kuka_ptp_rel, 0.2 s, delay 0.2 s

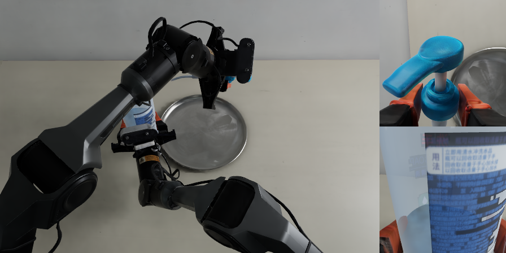R joints 58 148 -92 55 -57 -30, 436 131 73, 96 26 -11, 27 -96 1, 80. L joints -39 129 -128 -6 56 67, 449 -86 242, 46 -46 -76, -83 10 -55, 37. Camera -1 -12 727, 54 1 -84, 2 -100 0

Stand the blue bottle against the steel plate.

R: GRIP(39.5)
L: PTP_REL {A1 -1.23, A2 2.73, A3 -0.84, A4 2.03, A5 2.11, A6 5.45}
L: GRIP(0.0)
